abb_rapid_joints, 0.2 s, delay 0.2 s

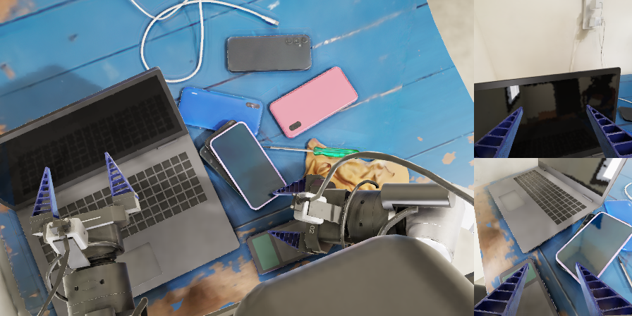R joints 17 -51 31 -132 -53 31 -123, 204 -65 78, 38 73 -56, 86 -50 -7, 68. L joints 31 13 -11 -137 -4 12 79, 375 198 238, 99 -13 -7, -14 -99 0, 89. Camera 180 19 997, 15 -6 -99, -38 -93 0
T_ROB_R: MoveAbsJ [17.3,-50.7,31.2,-131.7,-52.7,31.0,-123.1], vmax, fine, tool0;
T_ROB_R: g_MoveTo 68.2;
T_ROB_L: MoveAbsJ [30.6,13.4,-11.5,-137.4,-3.6,12.2,79.4], vmax, fine, tool0;
T_ROB_L: g_MoveTo 89.4;

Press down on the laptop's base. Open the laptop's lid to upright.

T_ROB_R: MoveAbsJ [17.4,-57.1,26.4,-134.6,-59.3,32.5,-119.9], vmax, fine, tool0;
T_ROB_R: g_MoveTo 90.4;
T_ROB_L: MoveAbsJ [32.8,13.5,-12.1,-138.5,-4.5,11.2,79.0], vmax, fine, tool0;
T_ROB_L: g_MoveTo 103.0;
